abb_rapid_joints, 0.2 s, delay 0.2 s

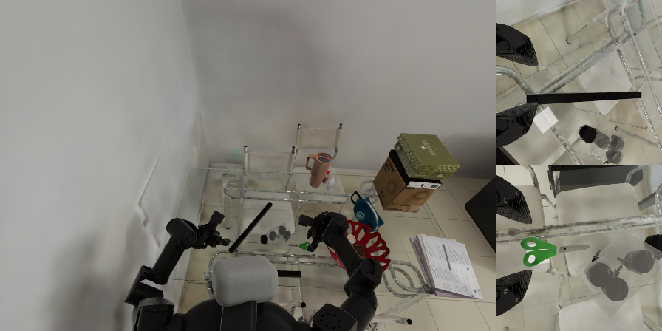R joints -58 -43 64 -61 3 18 73, 536 -325 51, 1 23 -97, 99 -13 -2, 68. L joints -30 29 -19 -113 59 89 17, 500 131 135, 47 -32 -82, -55 -83 1, 55. Camera -119 -22 1303, 70 3 -71, 6 -100 1
T_ROB_R: MoveAbsJ [-58.3,-42.9,64.2,-61.5,3.3,18.0,73.0], vmax, fine, tool0;
T_ROB_R: g_MoveTo 68.2;
T_ROB_L: MoveAbsJ [-29.5,29.3,-18.8,-113.2,58.9,88.8,17.3], vmax, fine, tool0;
T_ROB_L: g_MoveTo 54.7;

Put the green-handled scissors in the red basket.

T_ROB_R: MoveAbsJ [-63.3,-44.9,72.2,-61.3,-2.6,18.5,69.4], vmax, fine, tool0;
T_ROB_R: g_MoveTo 67.6;
T_ROB_L: g_MoveTo 55.0;
